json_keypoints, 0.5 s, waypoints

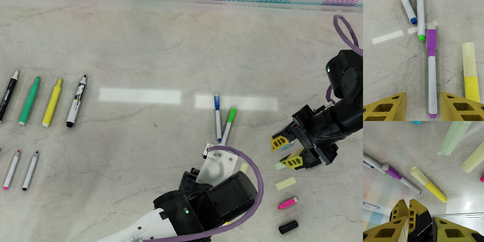R 336 -184 98, -24 55 -80, -77 -61 -19, 22. L 289 -54 43, 54 -18 -82, -31 -95 0, 30. Camera 149 3 755, 35 1 -94, 4 -100 0
{"right": {"points": [364.2, -250.0, 194.4, 351.8, -171.5, 102.0, 319.5, -197.0, 94.2]}, "left": {"points": [224.7, -32.2, 141.8, 281.6, -77.3, 43.1, 297.3, -30.0, 43.1]}}

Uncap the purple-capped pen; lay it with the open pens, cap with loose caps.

{"right": {"points": [364.2, -250.0, 192.7, 350.8, -172.1, 100.1, 319.5, -196.8, 92.8]}, "left": {"points": [224.5, -43.3, 114.0, 283.5, -89.6, 16.9, 299.8, -41.9, 17.2]}}
